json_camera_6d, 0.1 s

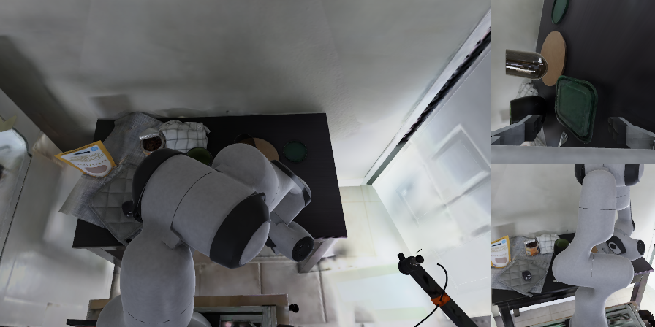R 32 155 1086, -39 -19 90, 39 85 35, 78. Camera 1105, 0 -46 -89
{"arm": {"position": [0.032, 0.155, 1.086], "rotation": [0.835, -0.488, 0.254, 0.390, 0.851, 0.352], "gripper": 0.078}}

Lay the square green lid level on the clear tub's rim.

{"arm": {"position": [0.031, 0.154, 1.083], "rotation": [0.835, -0.489, 0.251, 0.390, 0.849, 0.355], "gripper": 0.078}}
